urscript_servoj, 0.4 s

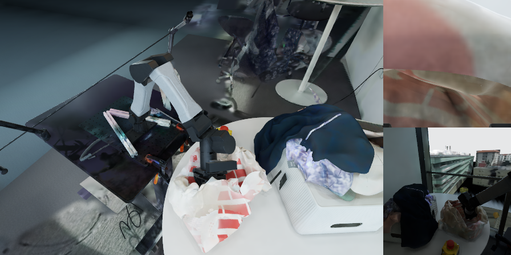R joints -3 112 69 -12 33 19, 429 -106 41, 45 -57 -69, -60 -76 23, 20. Camera 592 -414 687, -42 59 -69, 81 58 0
servoj([-0.0605, 1.9609, 1.2048, -0.2030, 0.5690, 0.3290])
rq_move(187)

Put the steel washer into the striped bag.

servoj([-0.0609, 1.9567, 1.2111, -0.2127, 0.5705, 0.3341])
rq_move(255)
